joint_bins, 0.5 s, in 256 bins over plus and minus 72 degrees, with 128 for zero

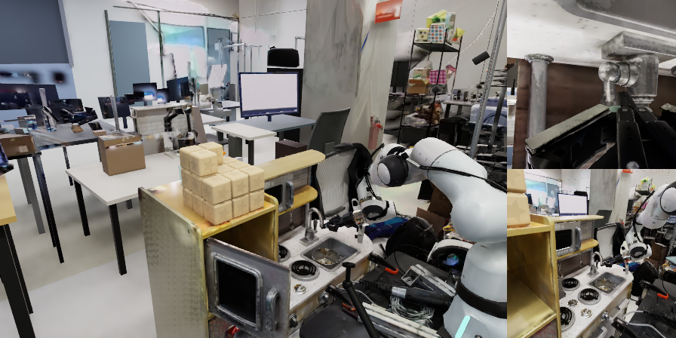R joints -24 73 -12 -74 108 122 -140, 723 -283 81, 79 41 -46, -46 89 0, 0. Camera -146 862 863, 73 -60 -33, -63 -78 0

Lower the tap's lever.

135 133 124 141 121 136 144 0
